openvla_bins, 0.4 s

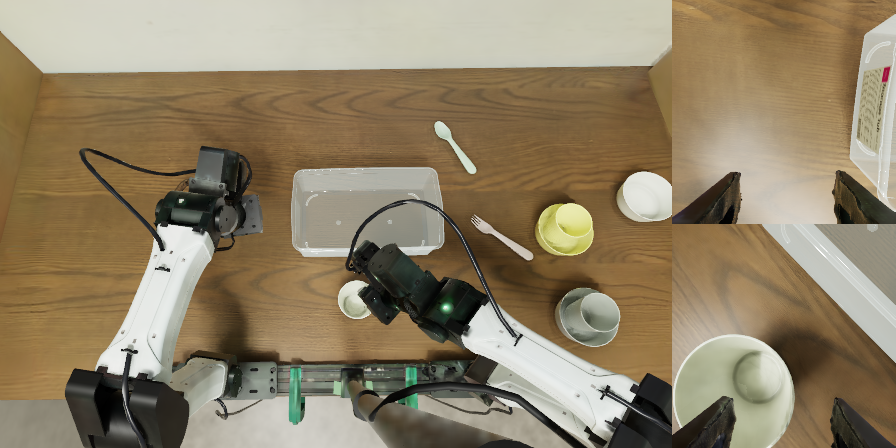R 67 117 802, -40 1 92, 67 -68 30, 45. L -176 -13 796, 4 -1 100, 99 -12 -4, 45. Camera 922, 0 -32 -95

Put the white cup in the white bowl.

123 130 142 128 128 128 127 128 128 128 128 128 128 126
